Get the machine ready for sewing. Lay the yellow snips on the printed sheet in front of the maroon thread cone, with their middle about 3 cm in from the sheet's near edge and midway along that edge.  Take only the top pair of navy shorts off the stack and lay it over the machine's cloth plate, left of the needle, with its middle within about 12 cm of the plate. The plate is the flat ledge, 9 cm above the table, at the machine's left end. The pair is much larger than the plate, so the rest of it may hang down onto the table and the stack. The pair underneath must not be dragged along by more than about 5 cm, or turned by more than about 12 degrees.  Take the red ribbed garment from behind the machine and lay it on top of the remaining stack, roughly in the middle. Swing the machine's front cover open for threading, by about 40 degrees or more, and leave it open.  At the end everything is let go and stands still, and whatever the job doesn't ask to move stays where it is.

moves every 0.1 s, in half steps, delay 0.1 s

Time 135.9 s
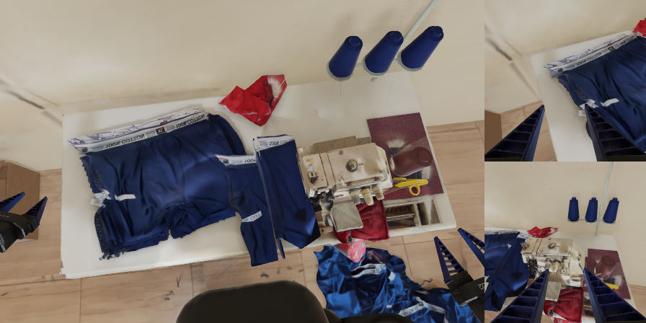C575 R604653253469535589595501533050e586590150 L378689274516562577598498482058e388596179

L490498495
L491498493
L489500493500500502500
L491500493
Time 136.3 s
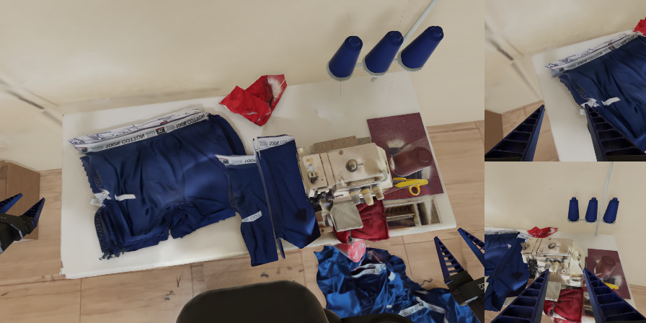C575 R604653253469535589595501533050e586590150 L377689273515562577598499481058e388596179

L490500495
L490500495500502502500
L491500493
L491500493
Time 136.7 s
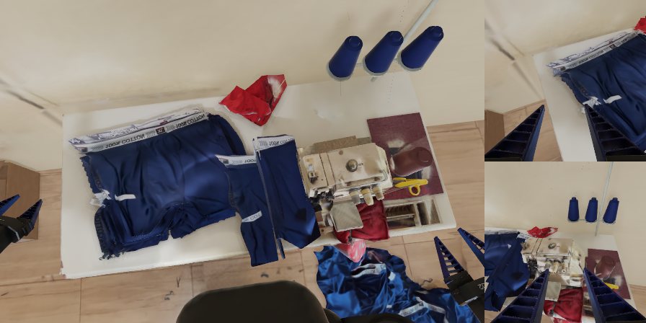C575 R604653253469535589595501533050e586590150 L376688272516562577598499481058e388596179

L494500495
L496500498
L496500498
L496500498
hold
R502500504e504504500
R508500517504502502500e514510501
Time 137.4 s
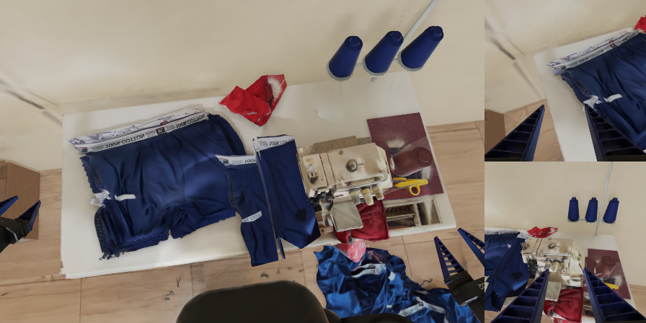C575 R604653253469535589595501532050e587590150 L375689272516562577598500480058e388596178

R517498536508504503500e532518505
R521498554510506505500e545524510
R525498571511508509500e557532518
R526498585511510511500e566540526
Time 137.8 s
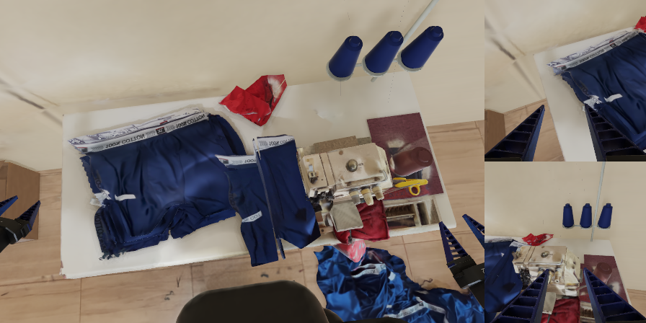C575 R608653262472529592596503528050e594594152 L375689272516562577598500480058e388596178

R525500597509512513500e573544535
R520498608509510515500e578548548
R513498618506510517500e578550562
R500500623502510516500e575548574
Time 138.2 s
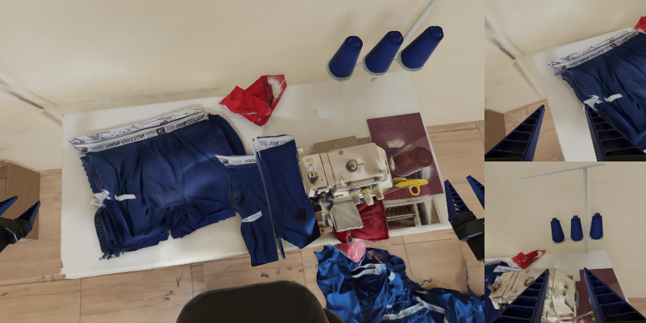C575 R613653283478521595597512520050e609603161 L375689272516562577598500481058e388596178

R484500627498506516500e570544587
R465496629495504514500e563538601
R452492626491502511500e552528608
R432486616489498509500e539516614
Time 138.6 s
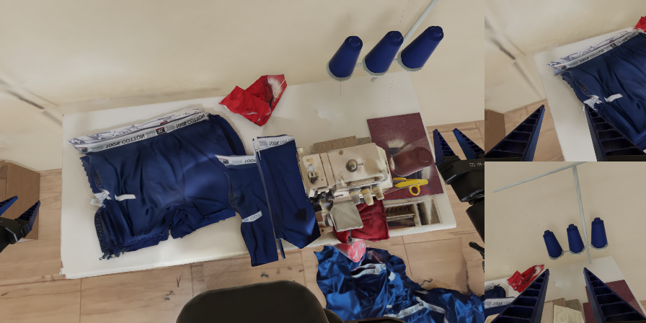C575 R610653310482522596596523513050e623611180 L375689272516562577598500481058e388596178

R419480605485498507500e527506617
R407474589482494500500e513492616
R398466573480492494500e501478613
R398462554481492490500e488466603
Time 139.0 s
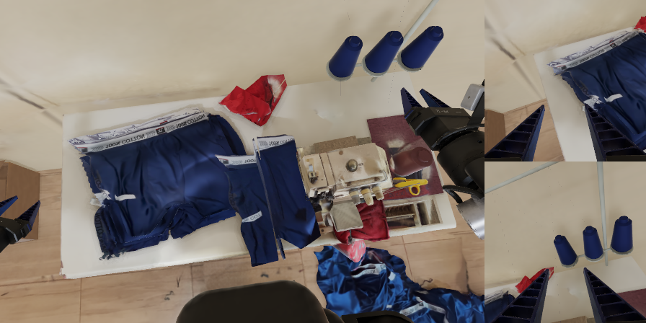C575 R593650330479534592595528512050e628610203 L375689272516562577598500481058e388596178

R398458534481492488500e479456592
R406456517483492484500e470448579
R415454504484492480500e465444567
R427454491484494478500e463446555
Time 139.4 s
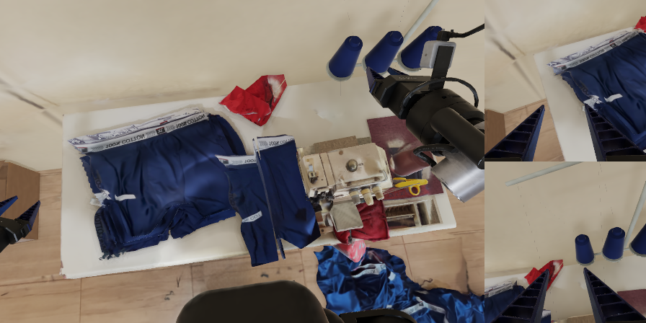C575 R573642336479549585597520513050e623601222 L375689272516562577598500481058e388596178

R437456482488494479500e462446540
R450456479492496479500e461446526
R464462476492498479500e464452519
R472472477494498483500e471464513
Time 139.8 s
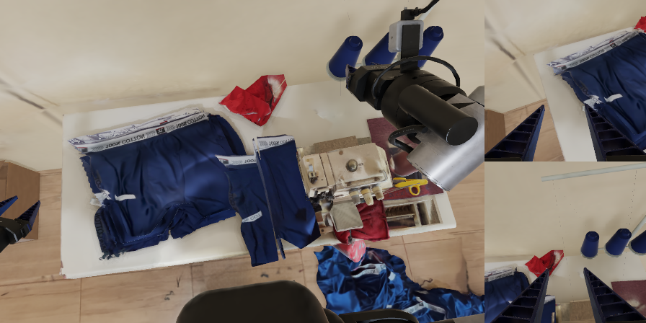C575 R561634332484560579599507515050e616591230 L375689272516562577598500481058e388596178

R479476484497498490500e479474506
R489486491499498494500e488484503
R498494496e494494501
hold
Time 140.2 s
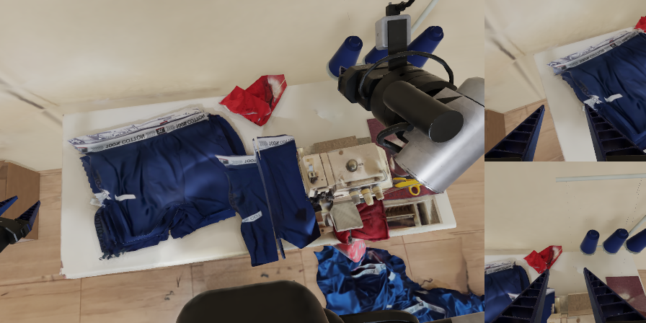C575 R557630329487563577599501516050e612586232 L375689272516562577598500481058e388596178

hold
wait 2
Re507518515
Re512536525
Re511544527
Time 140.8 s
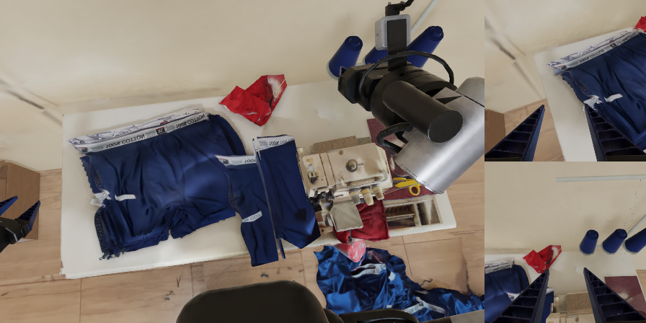C575 R557630329488563577599500516050e612588233 L375689272516562577598500481058e388596178

R506506501e509546529
R518506502e511552529
R526506501498506496500
R526508501498508496500e508534517
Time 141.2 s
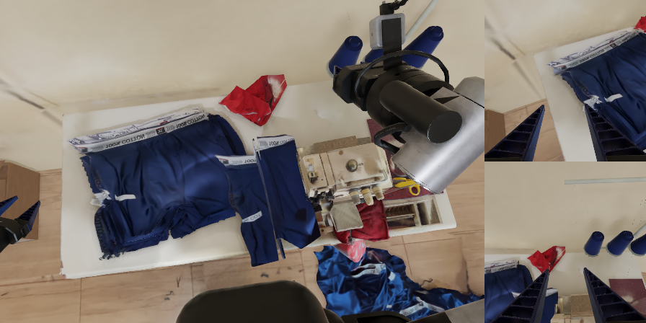C575 R554629329485562577598501518050e614593237 L375689272516562577598500481058e388596178

R522508502498506498500e506534517
R520510502498506498500
R522510502498506498500
R516506500e505520509
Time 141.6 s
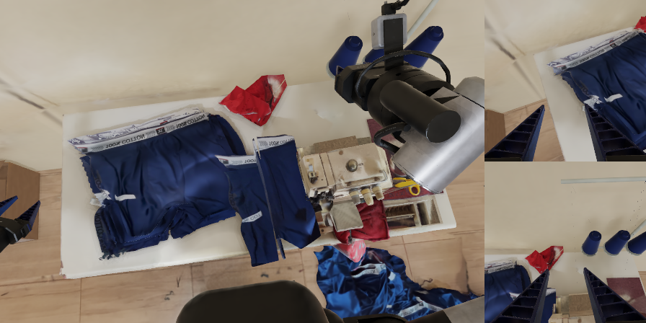C575 R555630329487563577599500517050e614595238 L375689272516562577598500481058e388596178

R510504499e505518509
R502504500
hold
hold
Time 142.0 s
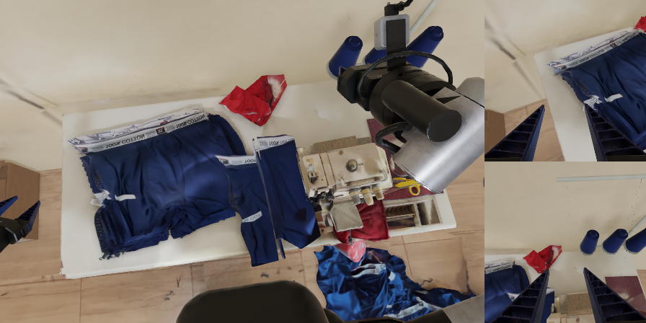C575 R557630329488563577599500516050e614597238 L375689272516562577598500481058e388596178

hold
hold
hold
hold
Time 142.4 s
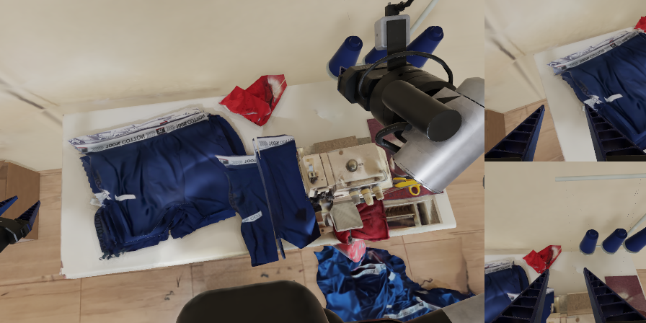C575 R557630329488563577599500515050e614597239 L375689272516562577598500481058e388596178

hold
R502498500e500500500
R504498500e500498498
R510496501500502498500e500496496
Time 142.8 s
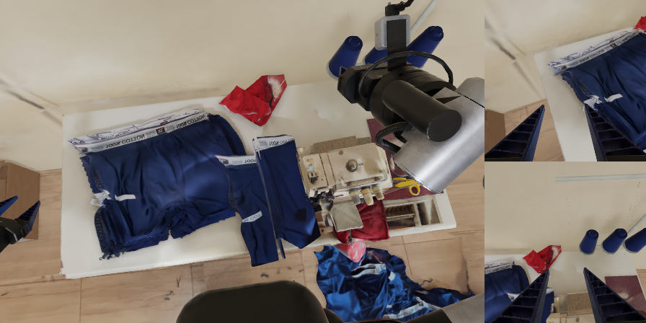C575 R557630329488563577599500515050e615597239 L375689272516562577598500481058e388596178

R516492502502504498500e501494494
R520490502502506498500e503492490
R524488502502506498500e501490488
R528486503502508498500e503490486
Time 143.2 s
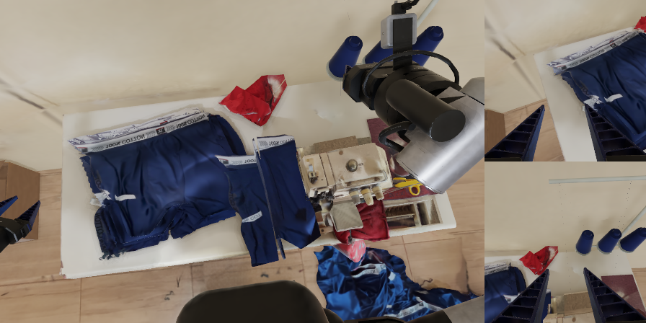C575 R560629329491562578599498512050e615596237 L375689272516562577598500481058e388596178

R532484503504508498500e504490484
R536484501504510498500e506492482
R540484502504512500500e506492482
R544484500504512500500e506492480
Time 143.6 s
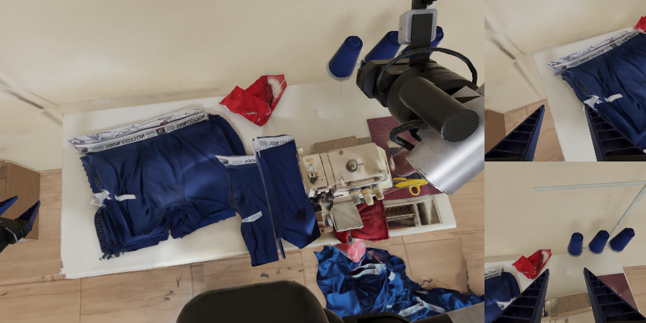C575 R567626329497561580600497506050e616594234 L375689272516562577598500481058e388596178

R548482501504512500500e508494479
R548482499504512502500e508498479
R550486499504514504500e510500477
R551490497501514506500e510502479
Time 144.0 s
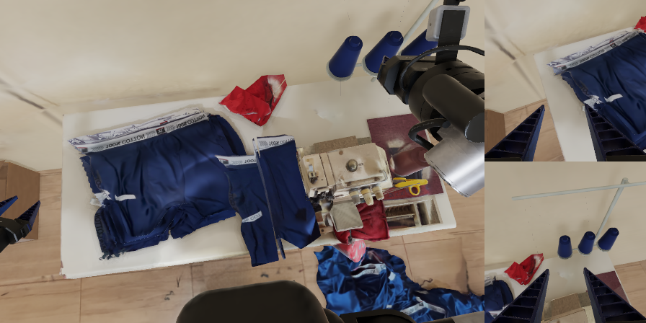C575 R576623329504559581600498497050e617593230 L375689272516562577598500481058e388596178

R551494495501514506500e512506479
R549498495501514508500e512510479
R543504496501512510500e514514481
R538508498501510512500e514518483
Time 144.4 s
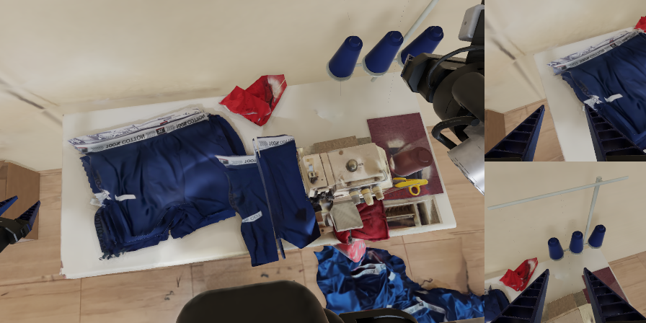C575 R586622328509558581599503487050e620595226 L375689272516562577598500481058e388596178

R532514497501510514500e513522487
R526520499499510514500e513526495
R516524502497506514500e510530503
R506526503496504516500e511536509
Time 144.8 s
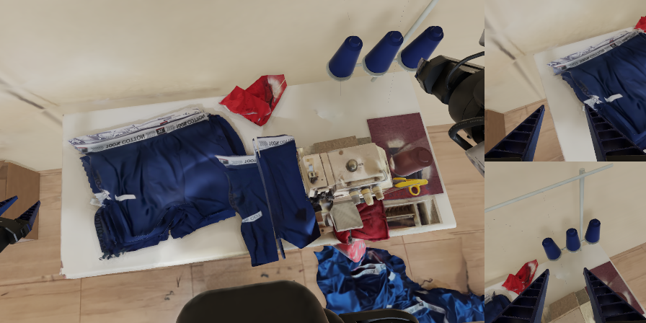C575 R593625328509559580597512480050e622599223 L375689272516562577598500481058e388596178

R495534506496502516500e509538515
R481536508494498516500e504536518
R471536509495496514500e502530522
R463534510495496512500e497526526
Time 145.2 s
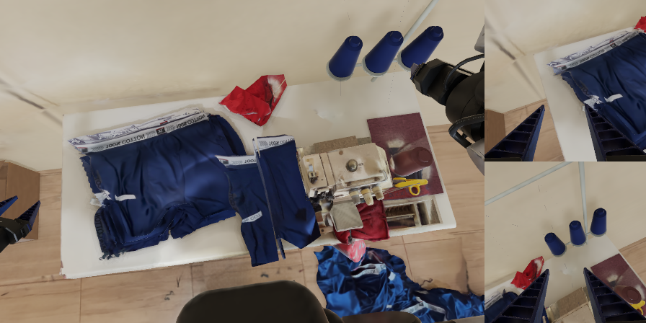C575 R591632329503563578595521479050e623606226 L375689272516562577598500481058e388596178

R455534512493494511500e495522530
R448532513493492509500e491518533
R443530512493490507500e489516535
R437526510494488503500e484512537
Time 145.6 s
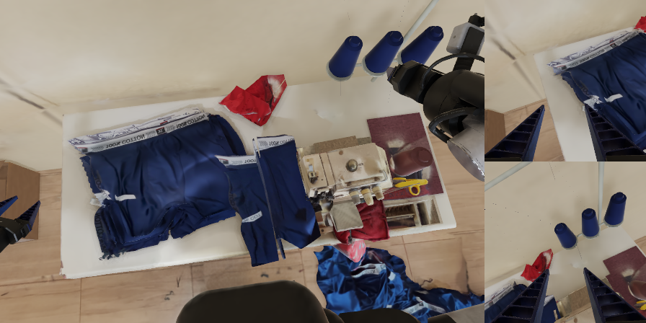C575 R581639331495566575595527482050e622610232 L375689272516562577598500481058e388596178

R435524510494488501500e482506538
R433520510496488500500e480502536
R433516508496488498500e478496536
R435514504496488496500e477492534
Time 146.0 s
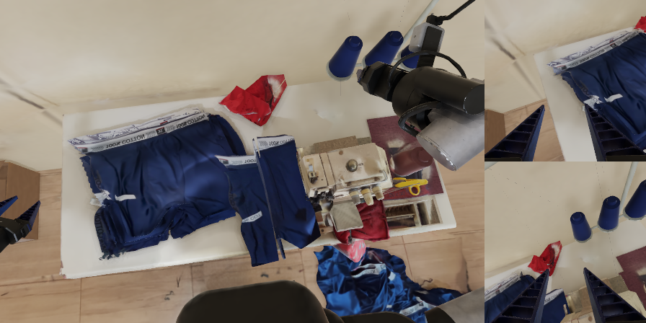C575 R568644333488569571596527489050e618611240 L375689272516562577598500481058e388596178

R440510502496488496500e477490532
R443508503497488494500e475486530
R449506503499488492500e475482528
R456504502499490490500e476480524
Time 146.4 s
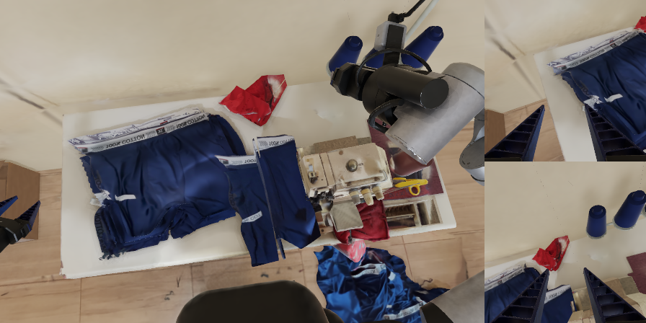C575 R556646334485571569597523497050e613608246 L375689272516562577598500481058e388596178

R460500500501492490500e474480522
R466498501501492490500e476480518
R470498501501494490500e478478516
R476496502501494490500e479478512
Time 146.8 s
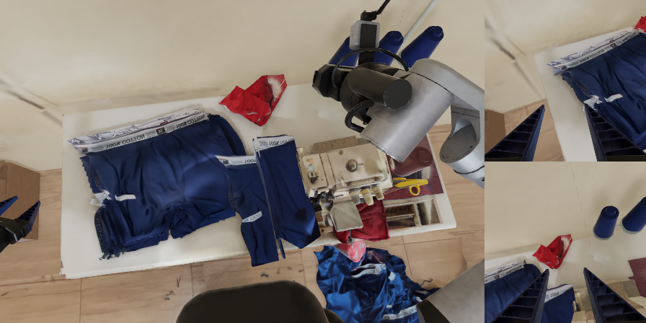C575 R548647334487572568599516503050e609604250 L375689272516562577598500481058e388596178

R482496500501496490500e483480510
R486496501503496492500e485484507
R488496501503496494500e487486505
R490496501501498494500e489488505
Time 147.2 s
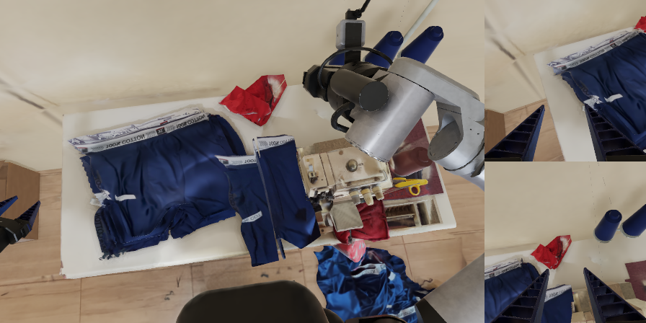C575 R545646334489572569599510506050e605601252 L375689272516562577598500481058e388596178

R492498501e489490505
R496498502e496494502
Re498498500
hold
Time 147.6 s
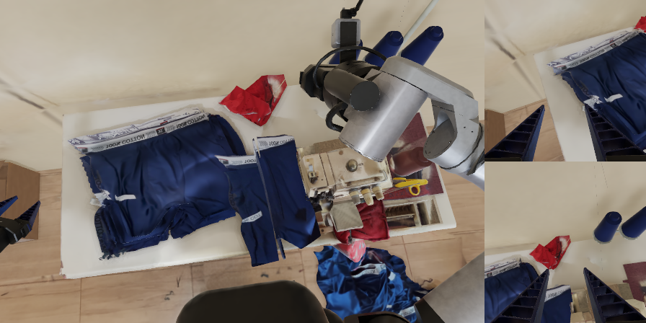C575 R544645334491572569600507506050e604599253 L375689272516562577598500481058e388596178

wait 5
R496512504
R493522507498502500500
R493530507
R495528510498504502500
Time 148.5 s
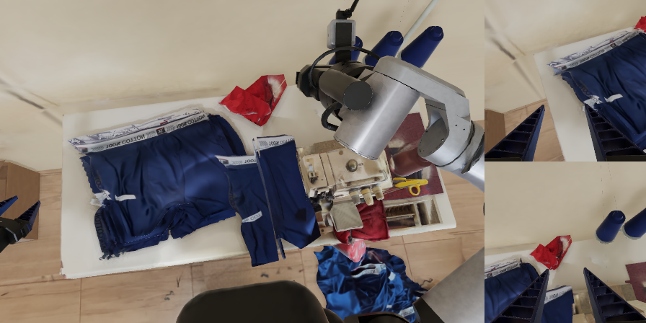C575 R543648335491572568600508506050e603600254 L375689272516562577598500481058e388596178

R495528508496504504500
R495528508
R493528509496502502500
R493528509496504502500
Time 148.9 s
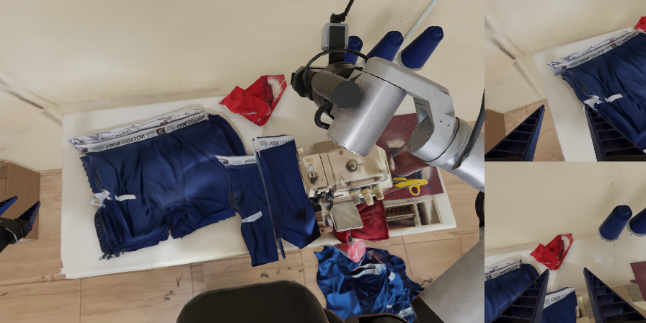C575 R541653337490574567599509504050e601602256 L375689272516562577598500481058e388596178

R495528510496504502500
R495528508496504502500
R495528510
R493528509498502502500
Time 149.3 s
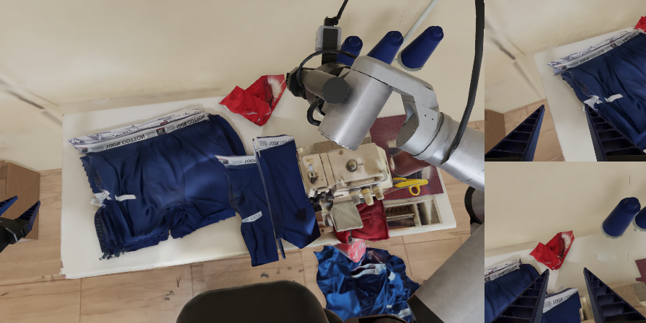C575 R539658339491575565599511501050e599604259 L375689272516562577598500481058e388596178

R497524506496502504500
R497522508
R495526510498504502500
R493530507
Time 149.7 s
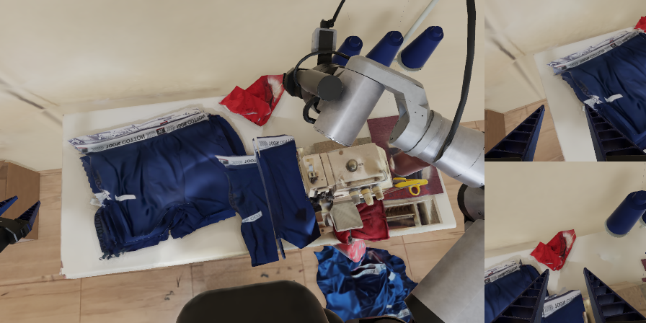C575 R538663341490576564599513500050e597606260 L375689272516562577598500481058e388596178

R495530508496504502500
R497530508496504502500
R497528510496504502500
R495528510
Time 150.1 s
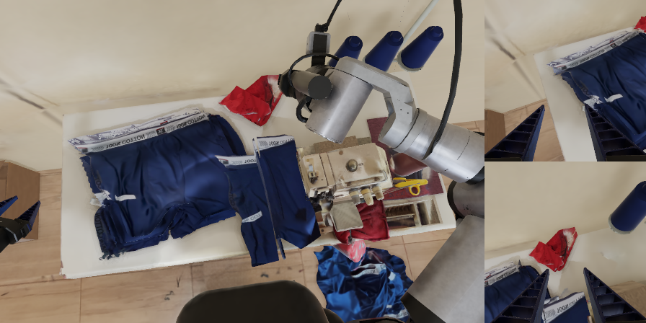C575 R537669342491578563599514497050e595608263 L375689272516562577598500481058e388596178

R495522508498502502500
R497524506
R499526508498504502500
R497530508496504504500
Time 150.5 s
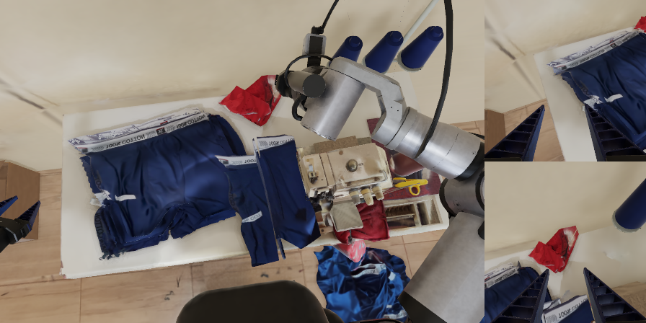C575 R535674344491578562599515496050e593610264 L375689272516562577598500481058e388596178

R497530510
R497530508496502502500
R497530508
R497528510498504502500
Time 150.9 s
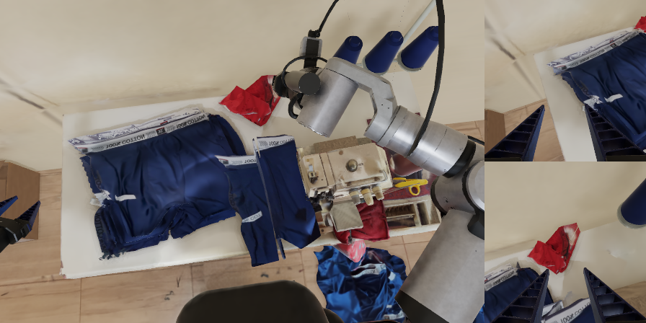C575 R534679346490580560598517494050e591613266 L375689272516562577598500481058e388596178

R499524506
R499522506498502502495
R497526508498502502495
R497530508496502502500
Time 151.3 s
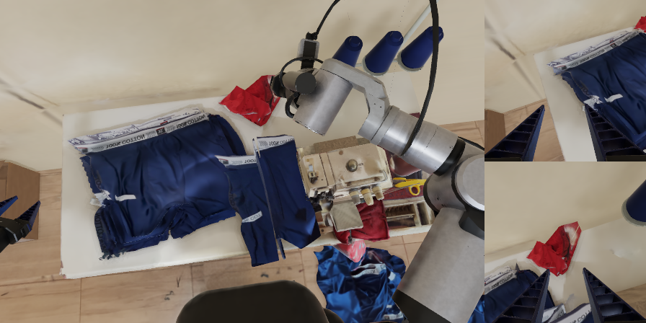C575 R533684348490580559598518492047e589615267 L375689272516562577598500481058e388596178

R499530508
R499530508498502502500
R499530508498504502500
R499530508
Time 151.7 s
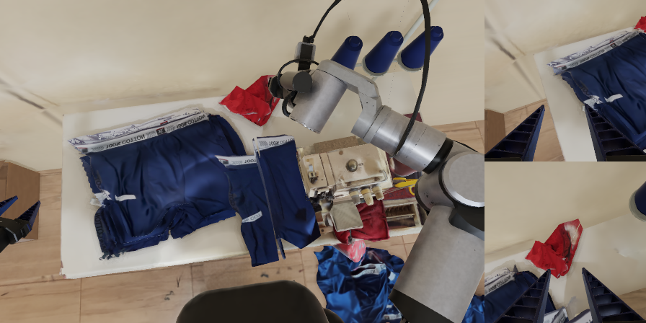C575 R532690349490581558598519490046e587618268 L375689272516562577598500481058e388596178

R499524506
R499524506496502502500
R499526508
R499528508498502502500
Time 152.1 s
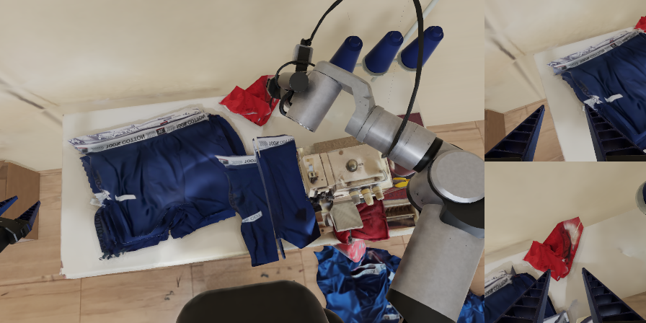C575 R532695351490582557597520489046e585621269 L375689272516562577598500481058e388596178

R499530508
R499530508498504502500
R499530506
R499530508498502502500
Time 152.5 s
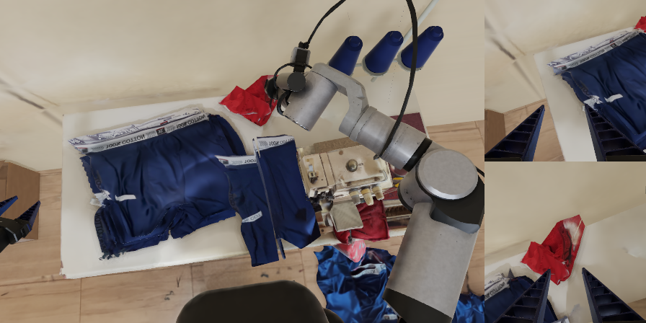C575 R531700353489582556597521487046e582624270 L375689272516562577598500481058e388596178

R499524506
R502524504498502500500
R499528506
R499532506498502500500
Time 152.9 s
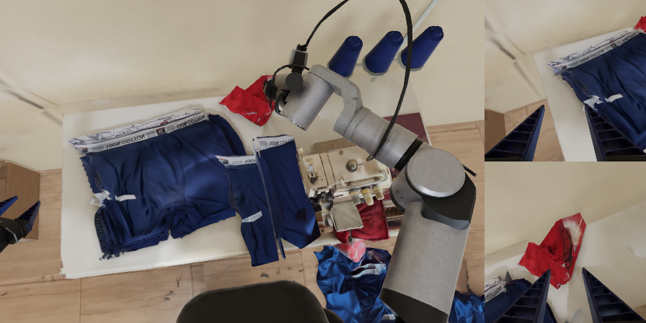C575 R530705354489583555597522486046e580627271 L375689272516562577598500481058e388596178

R499530506
R500530504498502502500
R500532504
R501530506
